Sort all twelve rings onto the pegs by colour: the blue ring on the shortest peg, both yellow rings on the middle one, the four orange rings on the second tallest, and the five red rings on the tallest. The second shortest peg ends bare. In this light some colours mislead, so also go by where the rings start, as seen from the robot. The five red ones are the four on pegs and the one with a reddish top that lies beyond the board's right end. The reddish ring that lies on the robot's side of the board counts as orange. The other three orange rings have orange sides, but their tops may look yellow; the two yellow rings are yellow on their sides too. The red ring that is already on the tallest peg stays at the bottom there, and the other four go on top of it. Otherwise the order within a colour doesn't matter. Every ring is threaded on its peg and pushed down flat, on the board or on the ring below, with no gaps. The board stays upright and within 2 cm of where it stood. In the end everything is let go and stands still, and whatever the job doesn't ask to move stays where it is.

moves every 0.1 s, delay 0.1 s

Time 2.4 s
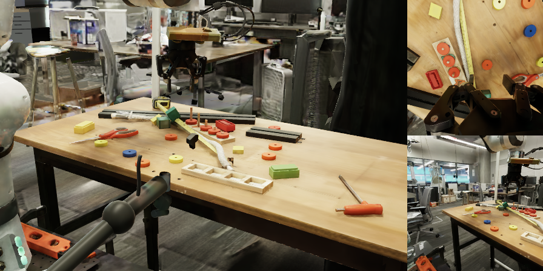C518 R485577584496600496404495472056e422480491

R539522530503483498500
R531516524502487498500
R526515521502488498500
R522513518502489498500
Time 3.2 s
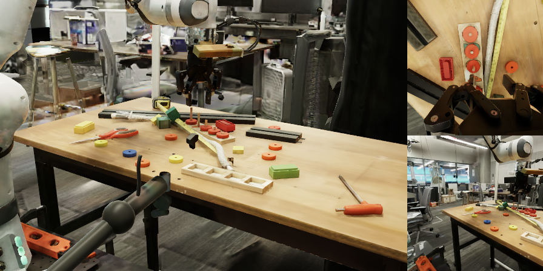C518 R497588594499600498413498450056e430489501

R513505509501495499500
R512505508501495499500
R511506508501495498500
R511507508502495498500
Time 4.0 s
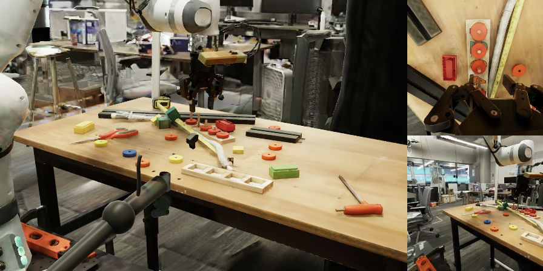C518 R499593596499600499417498445056e432492503

R508497505
R508498504
R507498503
R504500502
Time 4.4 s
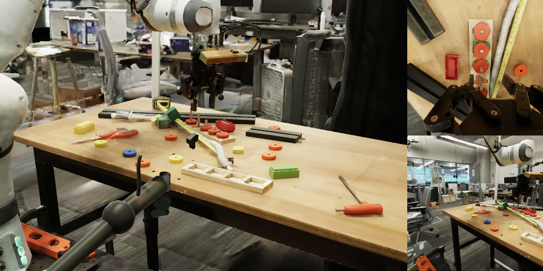C518 R500592596500600499417499444056e433492503

R502500501
hold
hold
hold
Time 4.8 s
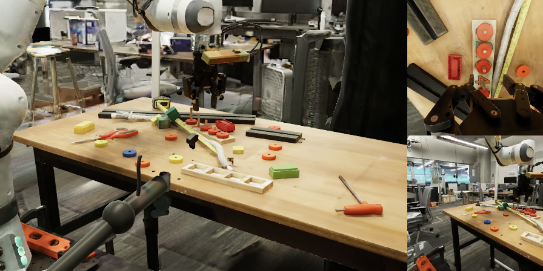C518 R501592597500600500417500443056e434493503

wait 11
R501505499
R502511499
R503517499
R504522499
R506525500
R507525501
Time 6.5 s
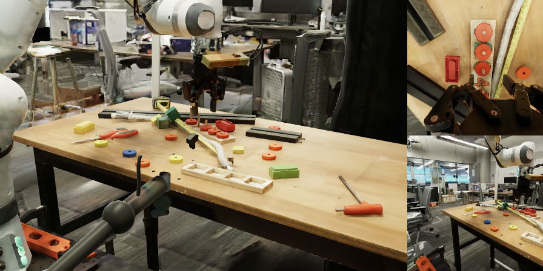C518 R501596596499600498417498444056e435494504

R506519502
R505517502
R504514502502500498500
R504512502502500498500
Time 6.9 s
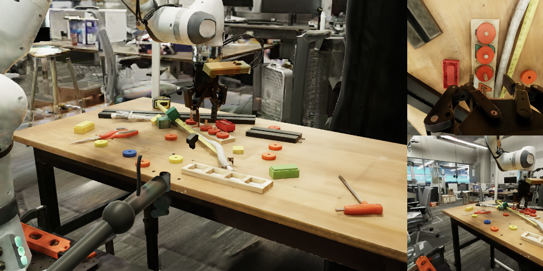C518 R502601596499600498417497444056e436496505

R504513502
R504513502
R503513502
R503512502
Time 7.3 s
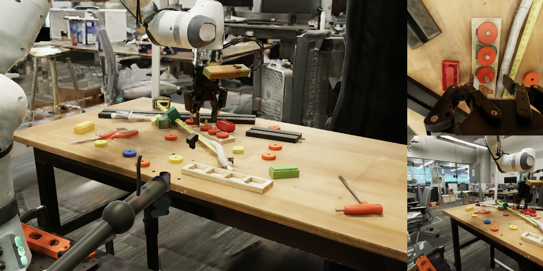C518 R502603596499600498417498444056e436497506

R503510502
R503509502
R503507502
R503506502
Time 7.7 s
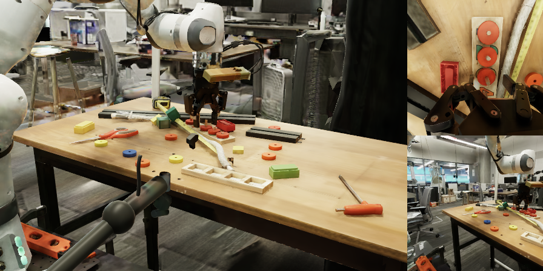C518 R502605596499600498417498444056e436498506

R503505501
R503505501
R503504501
R502503500
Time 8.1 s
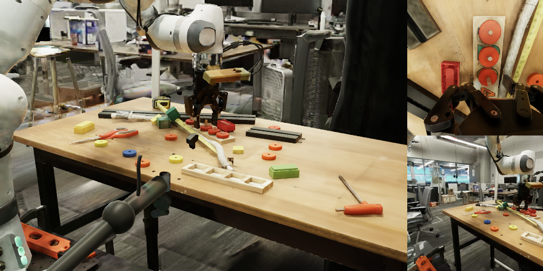C518 R502606597500600499417499444056e437498506

R502501499
hold
hold
hold
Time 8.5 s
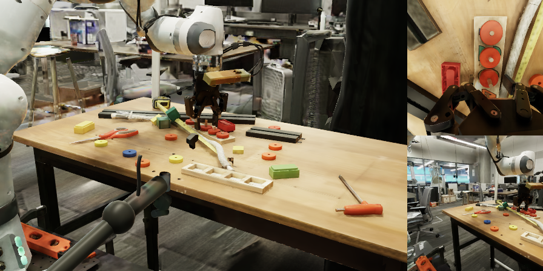C518 R503606597500600499417500444056e437498506

hold
hold
R499499500500500500460
R499499500500500500460
R499499500500500500460
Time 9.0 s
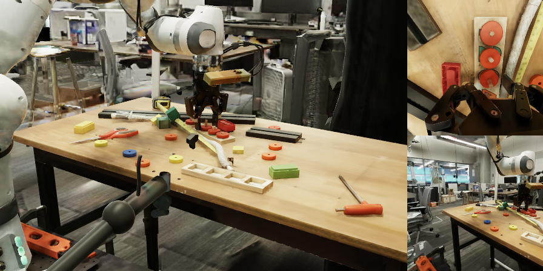C518 R503606596500600499417500444048e437498506

R499499500500500500469
R499499500500500500477
R499499500500500500477
R499499500500500500477
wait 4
R497492498
R495485495
R495471494
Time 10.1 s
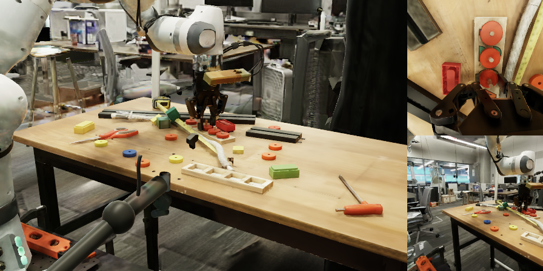C518 R503606597500600500417500444036e436497506

R495459494
R493457496
R492460498
R488469507
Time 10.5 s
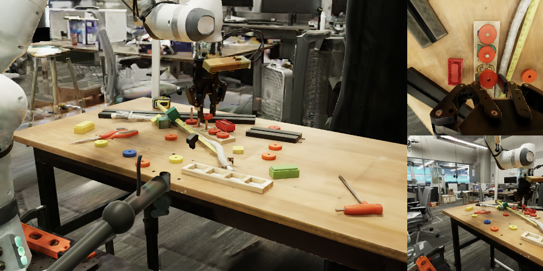C518 R503596596502600501417502444036e434494503

R485477515
R481487527
R479493533
R484498529499502502490
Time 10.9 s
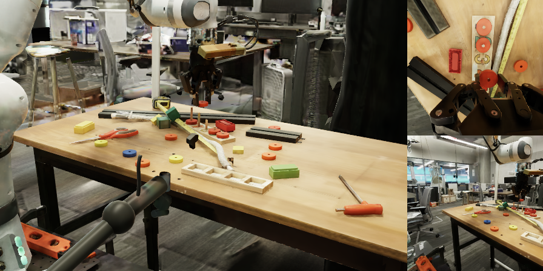C518 R498588600502600501418502442036e432492503

R488503529498502502490
R492506526498502502490
R494506524498503501490
R495506521498503501490
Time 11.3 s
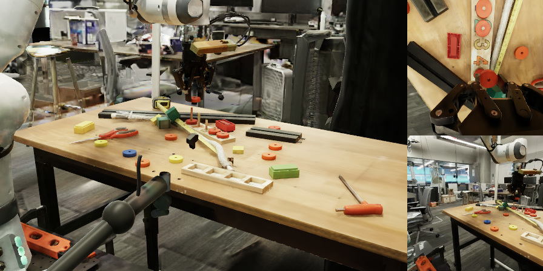C518 R493587608501600501419502442036e431494506

R496508517498503501490
R497509514498502501490
R498510512498502501490
R499510511498502501490
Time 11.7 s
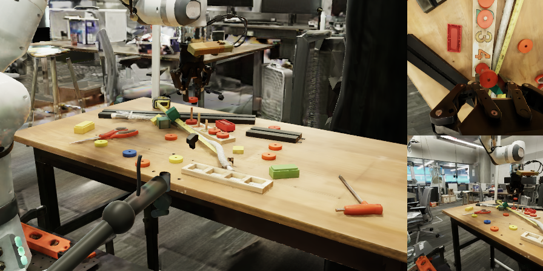C518 R491588611501600501418502442036e431496508

R499511509498503501490
R500512508498503501490
R501510506498502501490
R501508506
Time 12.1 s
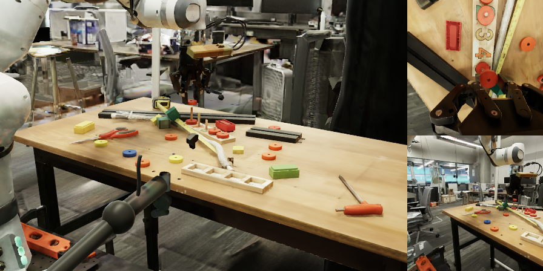C518 R491591612501600501418501442036e432498510

R501505506
R501503506
R501503506
R501503506
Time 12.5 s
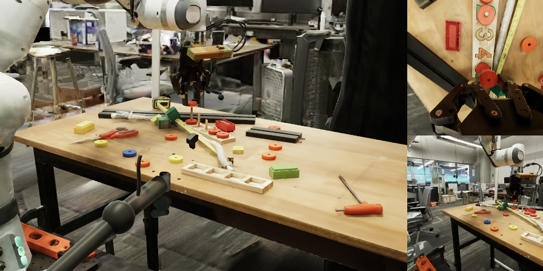C518 R491591612501600500418501442036e432498510

R501503505
R501502503
R501501502
hold
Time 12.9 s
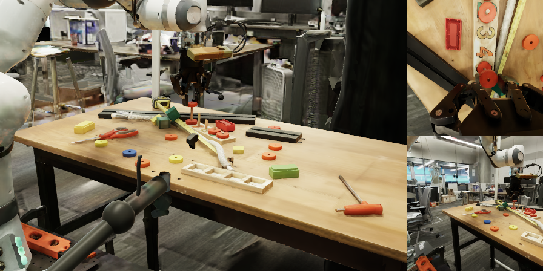C518 R491593614500600499418500443036e433500511

hold
hold
hold
hold
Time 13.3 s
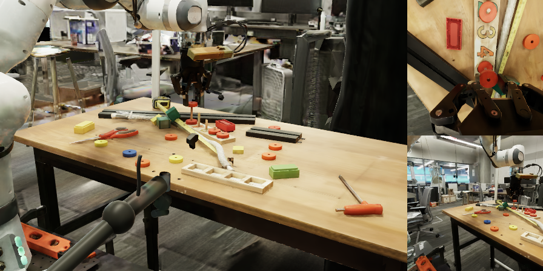C518 R491593614500600499417499444036e433501512

hold
hold
hold
hold
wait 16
